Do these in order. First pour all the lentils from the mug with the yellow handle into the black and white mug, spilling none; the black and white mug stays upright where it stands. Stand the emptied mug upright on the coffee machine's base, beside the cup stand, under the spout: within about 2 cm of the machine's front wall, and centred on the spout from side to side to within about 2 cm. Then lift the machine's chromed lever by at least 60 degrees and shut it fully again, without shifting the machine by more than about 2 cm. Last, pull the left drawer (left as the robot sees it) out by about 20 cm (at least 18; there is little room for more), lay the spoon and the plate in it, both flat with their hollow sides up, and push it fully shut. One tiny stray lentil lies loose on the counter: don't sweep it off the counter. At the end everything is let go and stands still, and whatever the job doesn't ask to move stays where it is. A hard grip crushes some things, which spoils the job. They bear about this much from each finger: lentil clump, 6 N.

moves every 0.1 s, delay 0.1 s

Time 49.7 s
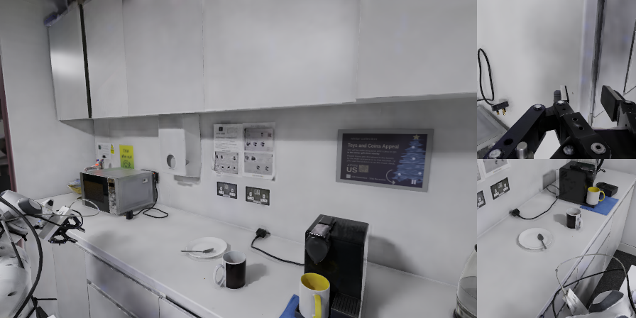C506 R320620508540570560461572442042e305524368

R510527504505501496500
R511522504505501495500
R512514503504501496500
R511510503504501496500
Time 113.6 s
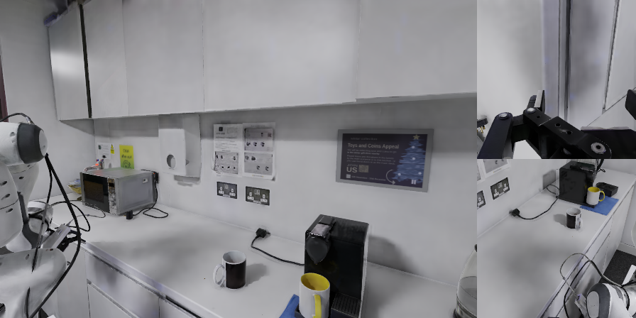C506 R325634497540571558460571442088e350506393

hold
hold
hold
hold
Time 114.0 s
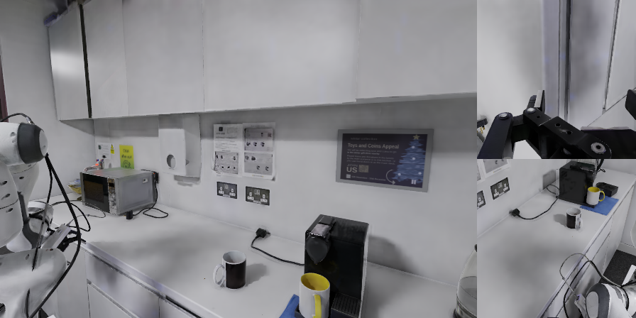C506 R325634497540571558460571442088e350506394

hold
hold
hold
hold
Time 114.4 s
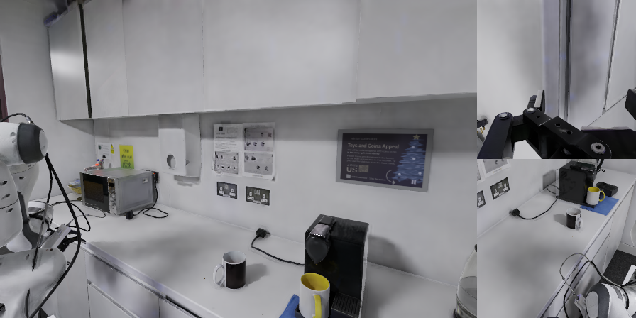C506 R325634497540571558460571442088e350506394

done
